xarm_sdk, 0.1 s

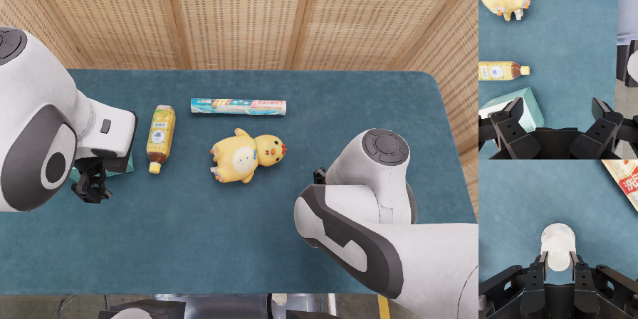R 350 -206 120, -1 0 -100, -81 -58 0, 27. L 328 253 312, -2 2 -100, -100 2 2, 85. Camera 148 2 867, 37 2 -93, 7 -100 1
right.set_servo_cartesian([350.4, -206.5, 119.6, 179.7, 0.2, -54.2])
right.set_gripper_position(266)
left.set_servo_cartesian([327.6, 253.2, 312.5, 178.7, 1.0, -91.2])
left.set_gripper_position(849)

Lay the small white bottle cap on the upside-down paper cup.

right.set_servo_cartesian([352.2, -207.5, 109.9, 179.8, -0.1, -53.8])
right.set_gripper_position(0)
